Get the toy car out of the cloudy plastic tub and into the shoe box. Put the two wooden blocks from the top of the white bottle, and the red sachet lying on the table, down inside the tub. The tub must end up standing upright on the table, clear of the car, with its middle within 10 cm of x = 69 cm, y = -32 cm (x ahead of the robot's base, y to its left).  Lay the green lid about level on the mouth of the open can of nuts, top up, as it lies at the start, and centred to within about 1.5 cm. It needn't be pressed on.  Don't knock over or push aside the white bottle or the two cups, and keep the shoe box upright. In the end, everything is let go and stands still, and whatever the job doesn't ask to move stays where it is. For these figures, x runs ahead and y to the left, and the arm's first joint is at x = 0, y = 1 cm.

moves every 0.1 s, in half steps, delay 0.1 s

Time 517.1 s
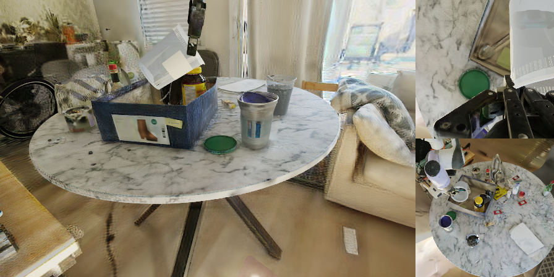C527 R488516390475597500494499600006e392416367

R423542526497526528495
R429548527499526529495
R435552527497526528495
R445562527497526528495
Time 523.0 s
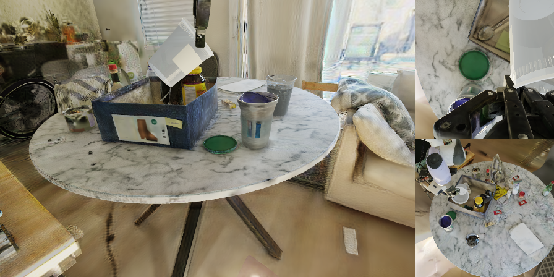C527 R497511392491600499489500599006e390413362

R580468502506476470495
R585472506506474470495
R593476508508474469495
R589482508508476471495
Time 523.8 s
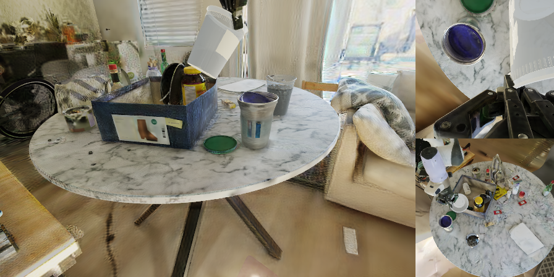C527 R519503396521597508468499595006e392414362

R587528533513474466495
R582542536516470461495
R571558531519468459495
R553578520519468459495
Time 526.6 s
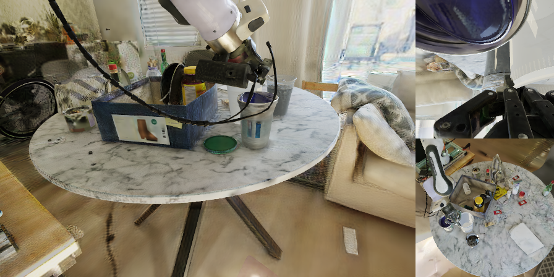C527 R537537406554566552431499572006e415429356

R505506497
hold
hold
hold
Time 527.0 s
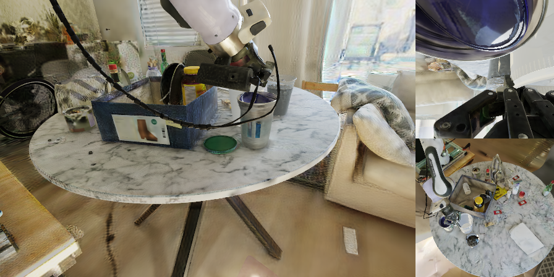C527 R538538406554566552431499572006e416430356

hold
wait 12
R498502499499502502540
R499500498499502502540
R499500498499502502540
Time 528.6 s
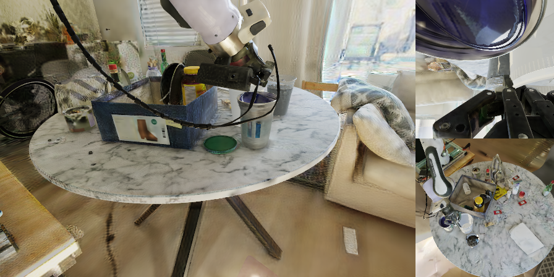C527 R538538406554566552431500572012e416430356

R499500498499502502540
R499500498499502502540
R499500498502500501540
R499500498502500501540
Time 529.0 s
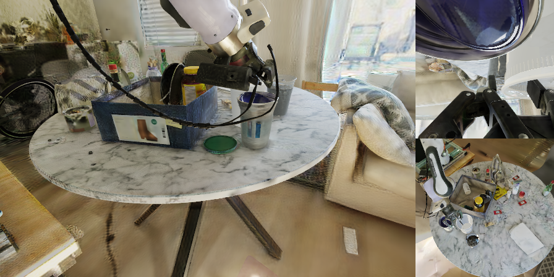C527 R538538406554567551431500573048e416430356

R499500498500500500536
R499500498500500500527
R499500498500500500519
R499500498500500500510
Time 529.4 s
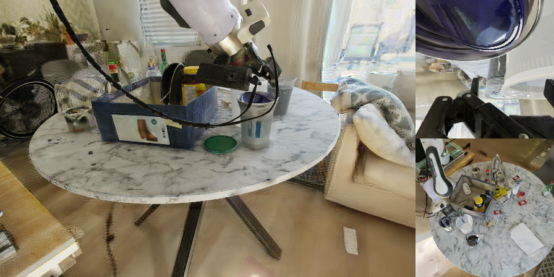C527 R538539406554567551432500573083e416430356

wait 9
R499484502
R499472502
R500450500499504504500
R498430499497506505500
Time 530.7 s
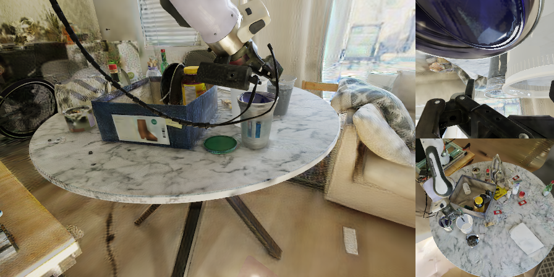C527 R538537406554566551432500573089e415429356

R490434497488516513500
R483446495482526520500
R472464495481530524500
R470478496484528521500
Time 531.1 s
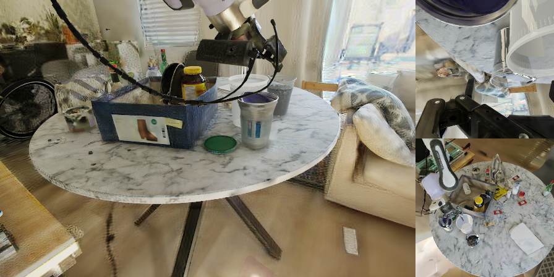C527 R539528405553572544437499578089e411425357

R466482489484530521500
R457482476483532525500
R449482466482536528500
R434488460485536533500
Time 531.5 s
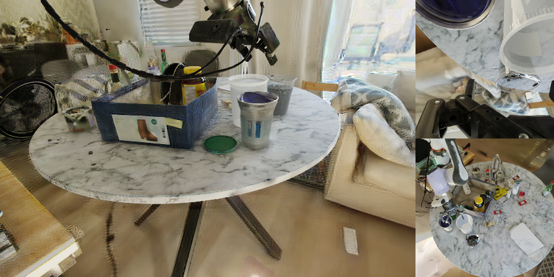C527 R535525403551581529450500587089e404423364

R423494453487538536500
R417510445489538536500
R414522441489538536500
R414538443490536537500
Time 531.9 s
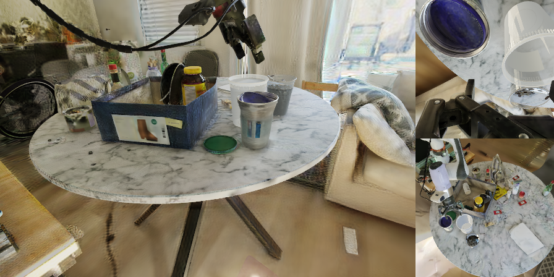C527 R527524397542590514468500595089e396420368

R416548443490536537500
R434538458493526527500
R439544464495524526500
R439550464495524528500
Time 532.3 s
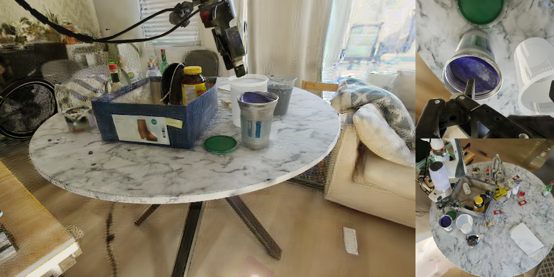C527 R516530389529596505485499599089e393418369

R444548467495522526500
R447556466495522526500
R449564466495524526500
R452568469495524526500
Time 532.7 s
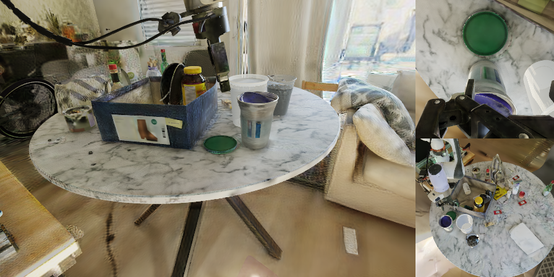C527 R508537384517599503497498600089e393419369

R463570474496522522500
R473564483499518520500
R482556489500516516500
R489548495500512515500
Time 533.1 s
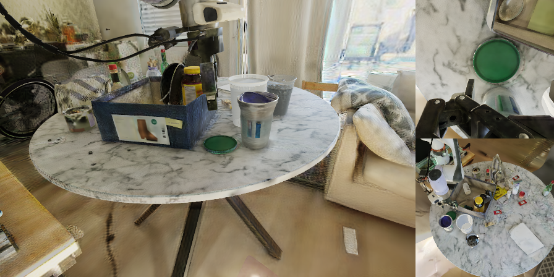C527 R502546380507600500508500600089e395421371

R494538500501510513500
R497530503501508511500
R502526507502506509500
R506524510502504507500
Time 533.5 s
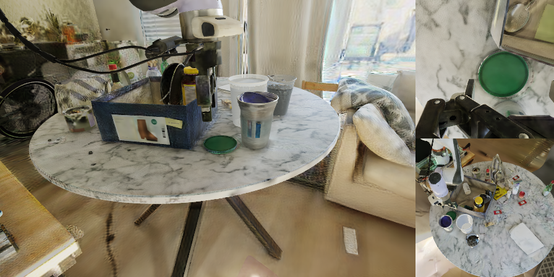C527 R499551378503600500512500599089e397423373

R508524510500502506500
R510526511500502506500
R510524511
R512518511
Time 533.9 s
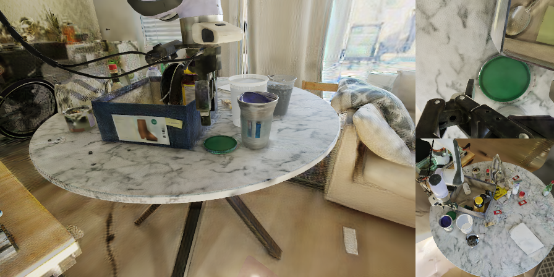C527 R499554378502600500514500599089e398424373

R512514509
R512510509
R510508509
R510508511
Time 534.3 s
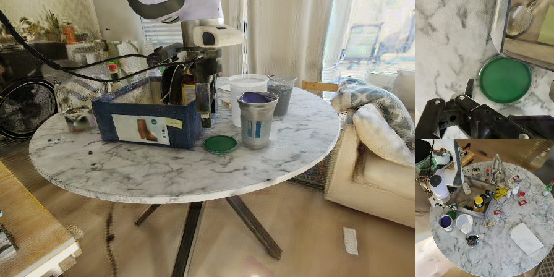C527 R499555378501600500514500599089e399425374

R508508508
R507506506
R503504503
hold
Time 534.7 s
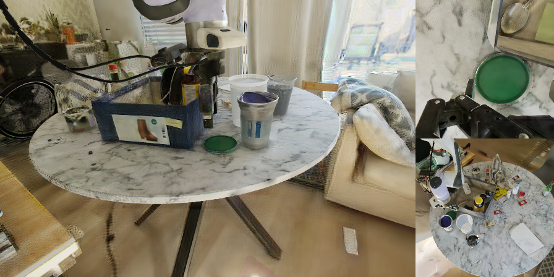C527 R500556379500600500514500599089e400426374

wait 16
R499504498
R499510498
R499526496
R500542494
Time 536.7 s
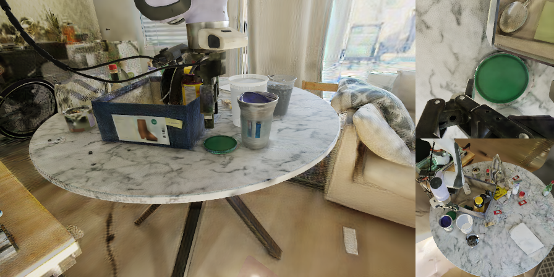C527 R500556379500600500514500599089e401427374

R502558492
R506568491
R511568490
R515556491497494495500
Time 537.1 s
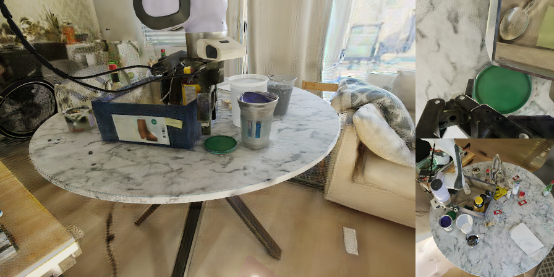C527 R498561379498600501516499599089e402428375

R517548492497494495500
R520540495499494496500
R520538495499494496500
R522536495499494496500
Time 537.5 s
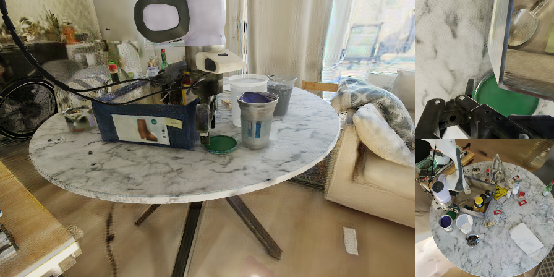C527 R498567379498600501517500599089e404431376

R522534495500494494500
R524536496500494494500
R524536496499494496500
R522532495497494495500
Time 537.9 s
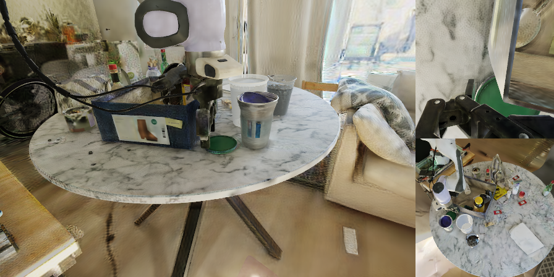C527 R498569379498600501517499599089e405432376

R522526495497494495500
R522522495499494496500
R521518497499494496500
R521518497499494496500
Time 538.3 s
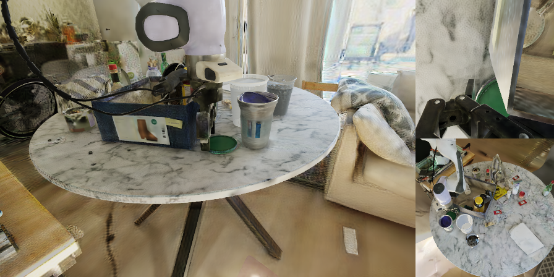C527 R498571379498600501517500599089e406433377

R521518497499494496500
R519518497499494496500
R514514495
R509508498
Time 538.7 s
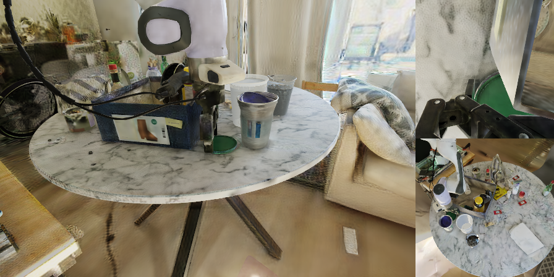C527 R500572379500600500515500599089e407434377

hold
hold
hold
R496498499
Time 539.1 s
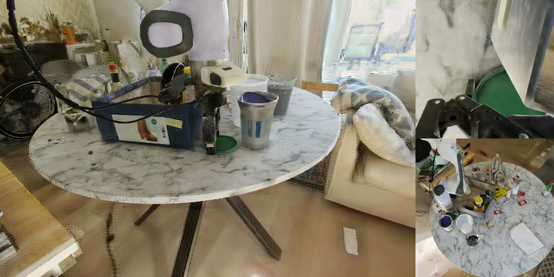C527 R501573378500600500514500599089e407435377

R496496499
R496496499
R496496499
R496498499
R496498499
R496498499
R496498499
R496498499
R496498499
R496498499
R496498499
R496498499
R496496499500500500460
R498496499500500500460
R496498499500500500460
R494504498499500502460
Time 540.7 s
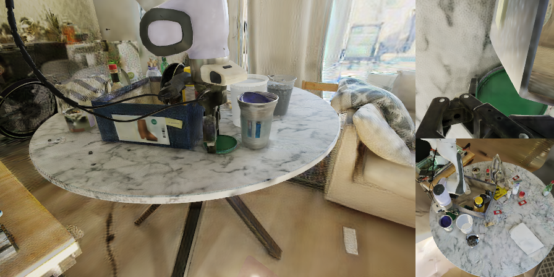C527 R501572379501600501514499599083e407435377

R496504499499500502460
R499502502500500500460
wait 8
R492488498
R487476493
R482438491
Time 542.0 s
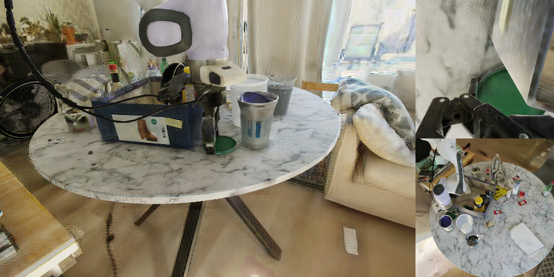C527 R500573378500600501514499599083e407434377

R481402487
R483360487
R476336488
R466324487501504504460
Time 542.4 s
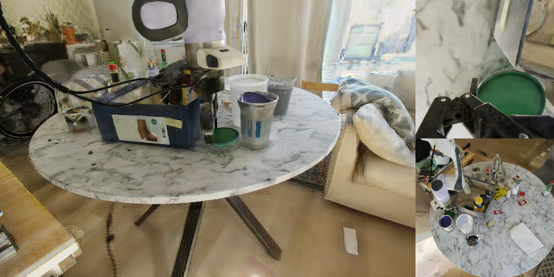C527 R500562377502600500512500599078e402428374

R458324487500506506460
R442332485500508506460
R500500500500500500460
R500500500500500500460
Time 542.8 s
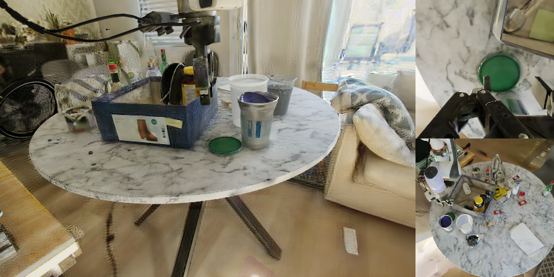C527 R498538377502600501512499599051e393417366

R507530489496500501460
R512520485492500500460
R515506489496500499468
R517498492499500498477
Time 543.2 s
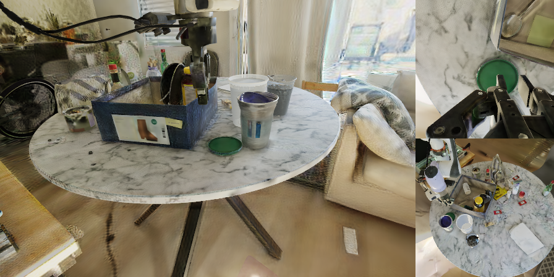C527 R496541377501600501512499599018e392416365

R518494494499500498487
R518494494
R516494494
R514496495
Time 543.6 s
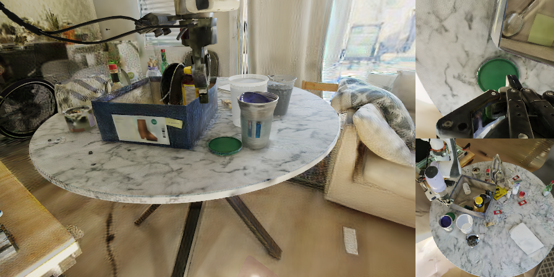C527 R497540377502600500512499599000e392416366

R509498496
R505500497
hold
hold
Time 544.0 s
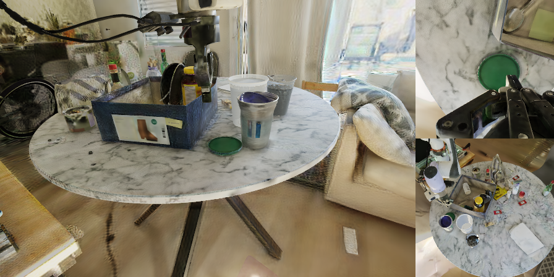C527 R498540377503600500512500599000e393416366

hold
hold
hold
hold
R500502500500500500540
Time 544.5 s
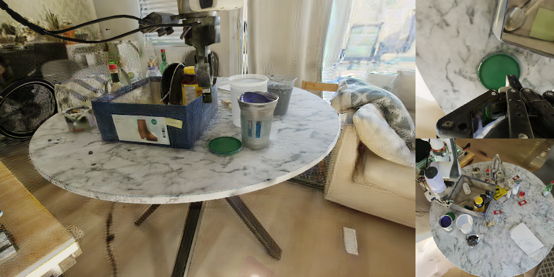C527 R498540377503600500512500599000e393417366

R504508501500500500540
R512524501500500500540
R521538499501500498540
R527552499501498498540
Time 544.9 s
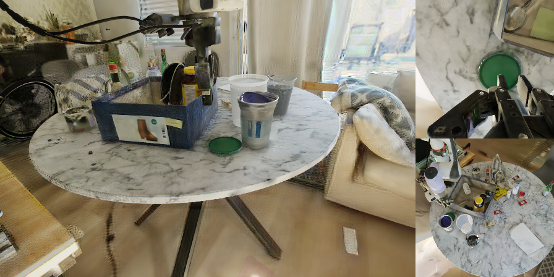C527 R499541376502600500512500599025e394418367

R529560501499498496540
R529558501499498496540
R522546504499500496540
R517536505501500496532
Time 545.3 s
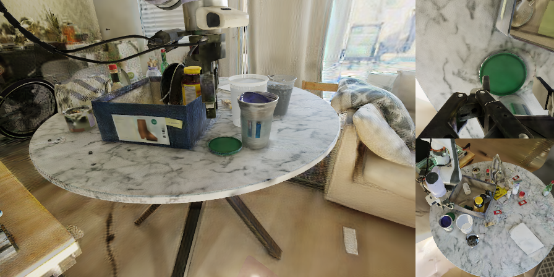C527 R501549376502600499511501599061e398422370

R515530506501500496523
R513526507503500497515
R511524507503500497506
R511524505
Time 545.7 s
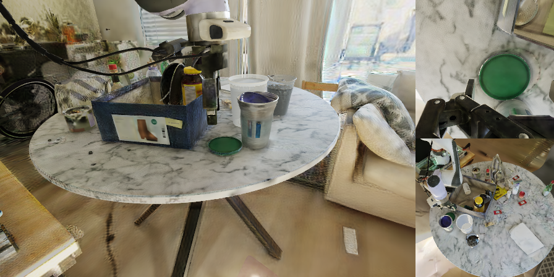C527 R502553376502600499511501599089e400424372

R509522504
R509524504
R509518504
R509512506
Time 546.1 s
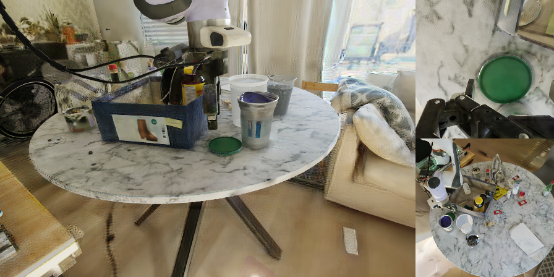C527 R502556376502600499511501599089e401426372

R509508506
R509504506
R509504506
R509504504
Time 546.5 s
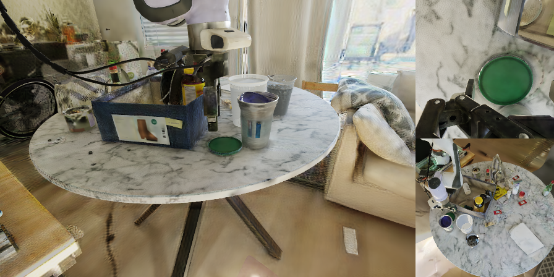C527 R502556376502600499511501599089e402426373

R507504504
R504502501
hold
hold
